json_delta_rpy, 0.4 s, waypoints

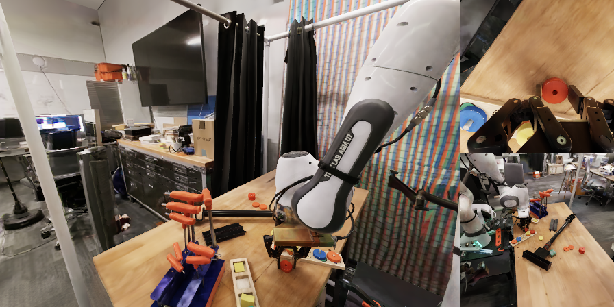R 351 18 15, 0 0 -100, 75 66 0, 36. Camera 140 457 474, 68 -69 -24, -71 -70 -2

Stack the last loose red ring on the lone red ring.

{"arm": {"position": {"x": 26.0, "y": -21.2, "z": 79.6}, "rotation": {"roll": -0.1, "pitch": 0.3, "yaw": 6.7}, "grip": 0.00}}
